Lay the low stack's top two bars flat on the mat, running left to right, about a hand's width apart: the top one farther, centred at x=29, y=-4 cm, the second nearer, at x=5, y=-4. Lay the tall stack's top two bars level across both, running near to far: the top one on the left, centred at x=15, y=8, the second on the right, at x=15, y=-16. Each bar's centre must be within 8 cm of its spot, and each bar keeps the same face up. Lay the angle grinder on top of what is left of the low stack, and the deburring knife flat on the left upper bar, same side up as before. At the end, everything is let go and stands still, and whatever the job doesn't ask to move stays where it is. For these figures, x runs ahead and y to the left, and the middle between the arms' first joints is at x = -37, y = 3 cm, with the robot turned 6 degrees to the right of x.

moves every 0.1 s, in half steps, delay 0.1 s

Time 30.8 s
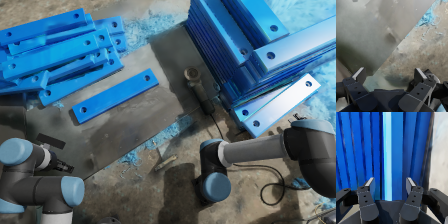C571 R666787345448511585506599491056 L396729276500600498595500467085

R505508511510500506500
R501506506
hold
hold
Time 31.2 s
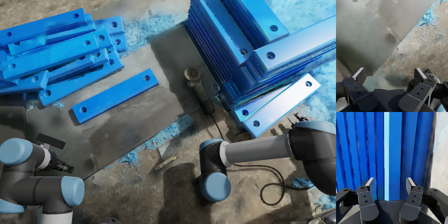C571 R667788347448503585502600498056 L396729276500600498595500467085

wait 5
R492500512
R485500524
R475500536
R473500543498498500500
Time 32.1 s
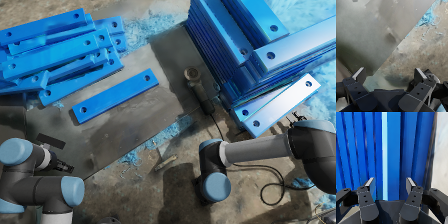C571 R666789349448502585501600498056 L396729276500600498595500467085

R476498538
R482496531
R488494519
R489494517
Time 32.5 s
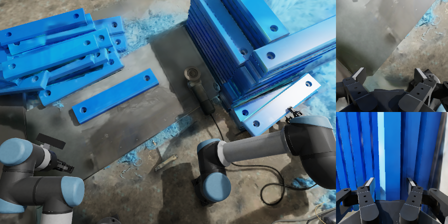C571 R662789356447503585501600497056 L396729276500600498595500467085

R494494510
R497494505
R500494500
R500494500
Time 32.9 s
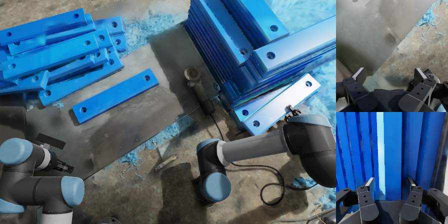C571 R661789358447503585501600497056 L396729276500600498595500467085

hold
hold
R500498500500500500460
R500498500500500500460
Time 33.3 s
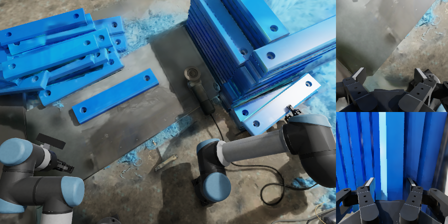C571 R661789358447503585501600497056 L396729276500600498595500467085

R500498500500500500460
R500496500500500500460
R500484500498502498469
R498470500497504497469
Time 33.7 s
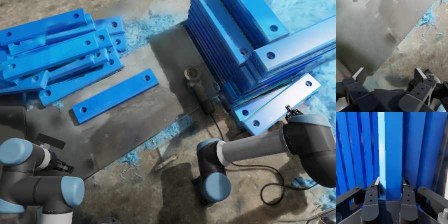C571 R661789358447503585501600497031 L396729276500600498595500467085

R500440500493508495469
R502416500489512494490
R502380502484516491490
R502358502481518490490
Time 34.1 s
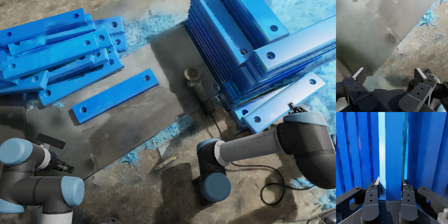C571 R660777358452510587504600491031 L396729276500600498595500467085

R502360502483518489490
R504376499484516493490
R504416499490512494490
R506442499493508497490
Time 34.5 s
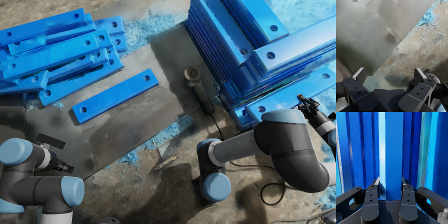C571 R660754359461522590508598480031 L396729276500600498595500467085

R506474499
R506486499
R506494499
R506494499
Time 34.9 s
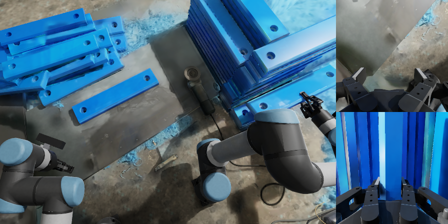C571 R660750358463524590508597478031 L396729276500600498595500467085

R506494499
R506494499
R504496499
R504496499
R502498500
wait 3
R495486497498500498490
R490474494496502499490
R478440484491504496490
R469418478487506497490
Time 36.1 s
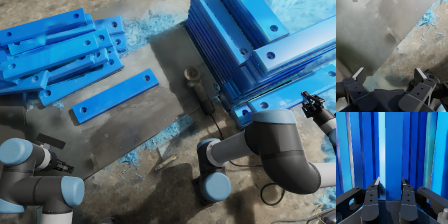C571 R660747358464525590509597477031 L396729276500600498595500467085

R455384471482506494490
R446370467478508495490
R435360467478508493490
R432360468478510493490
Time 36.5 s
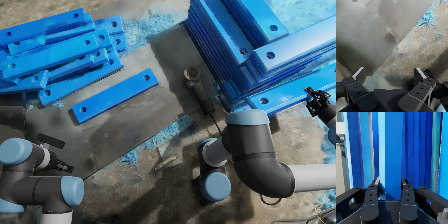C571 R653728353469535588511594467031 L396729276500600498595500467085

R421366476478508493490
R414370480478508495490
R397380490481506496490
R388388494485506495490
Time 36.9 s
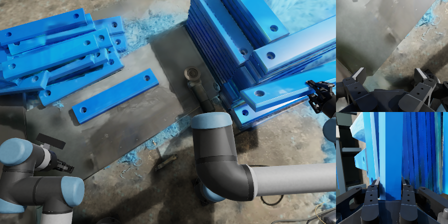C571 R639703348475548584513587453031 L396729276500600498595500467085

R374402505487504495490
R367412511487502495490
R357430521489500496490
R352440524491498498490
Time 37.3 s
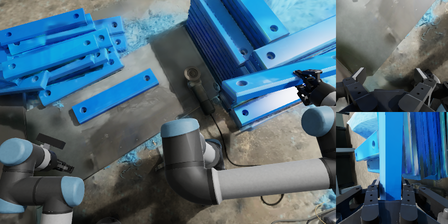C571 R613682349480558579514582444031 L396729276500600498595500467085

R347456531494498499490
R348464535494498499490
R347476538496498499490
R344484536498496498490
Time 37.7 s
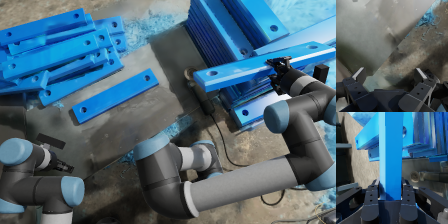C571 R585673354480561577515579441031 L396729276500600498595500467085

R343498532
R342506528498496500490
R343522520498496500490
R344532516500494500490
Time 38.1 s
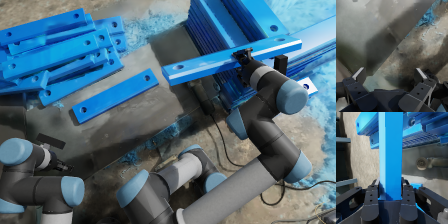C571 R556673360479562576517579440031 L396729276500600498595500467085

R348550507
R351560502502494500490
R361578490502494500490
R367588484504494499490
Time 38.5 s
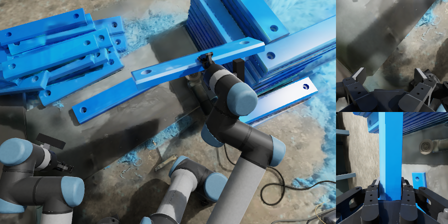C571 R528682360476562575519579441031 L396729276500600498595500467085

R380604475504496501490
R385608472506496501490
R398618465506494501490
R404624462506494501490
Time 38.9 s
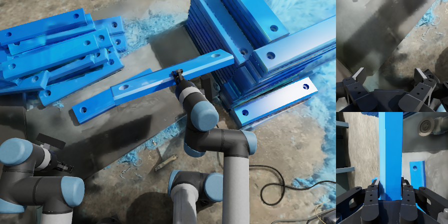C571 R506701355473559576520581444031 L396729276500600498595500467085

R415630457506496501490
R416630455506496501490
R420630454506496501490
R420630454507494503490
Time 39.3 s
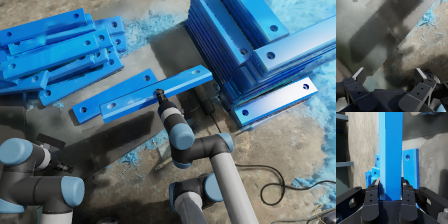C571 R489724347470556577522583448031 L396729276500600498595500467085

R422632454507496503490
R422632452506496501490
R422632452506496501490
R422632452508496500490
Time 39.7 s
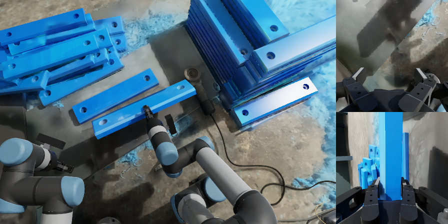C571 R475749338467553578523585452031 L396729276500600498595500467085

R424630451509496502490
R426626453506496501490
R445606463
R462588476504498501490
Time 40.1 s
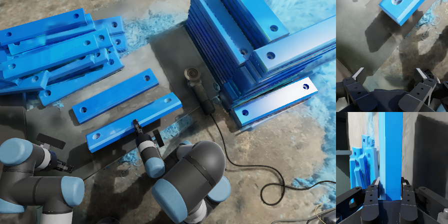C571 R461772330464550579524587456031 L396729276500600498595500467085

R483562487
R490552494
R498538498
R500532500
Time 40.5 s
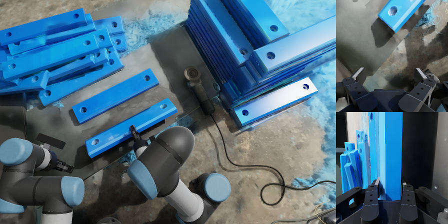C571 R457784327463549579524587457031 L396729276500600498595500467085

R502516500
R502506500
hold
hold
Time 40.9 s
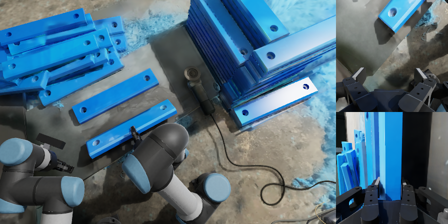C571 R457788327463549579524587457031 L396729276500600498595500467085

hold
hold
R500498500502502500540
R500498500500500500540
R503508495495500497540
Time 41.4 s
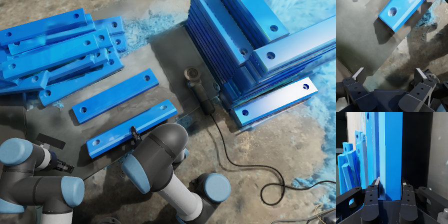C571 R457787327464548580523588458035 L396729276500600498595500467085

R506516490489500494540
R511522477484500491527
R515520468481500490515
R515502468481500488500
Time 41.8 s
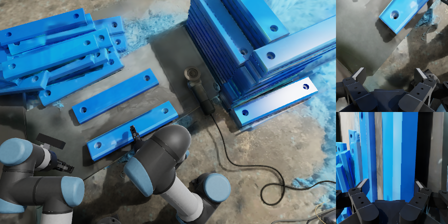C571 R457789326465553577525585453075 L396729276500600498595500467085

R511482475481500488500
R507450484479500488500
R506434489477500487500
R519422502476494485500
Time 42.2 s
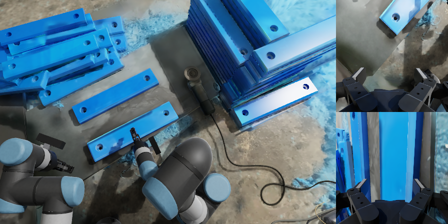C571 R459785321470566569532575442078 L396729276500600498595500467085

R534424513477486480500
R563444537478472476500
R583460553482462473500
R600478566482454473500
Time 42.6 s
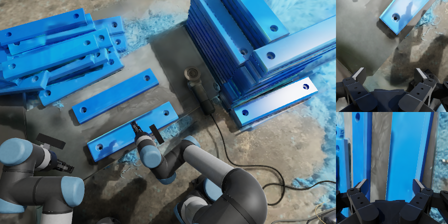C571 R467772325472578556548562437078 L396729276500600498595500467085

R602482566484452473500
R605484569484450473500
R608482571483450471500
R615480575481448471500
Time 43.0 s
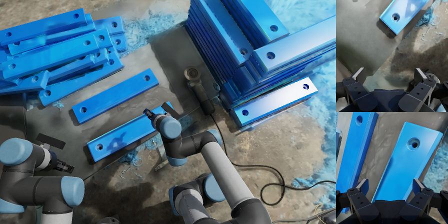C571 R483768336471587541572548449078 L396729276500600498595500467085

R619480576481446469500
R627480583481442467500
R629480584478438466500
R634492589479436468500
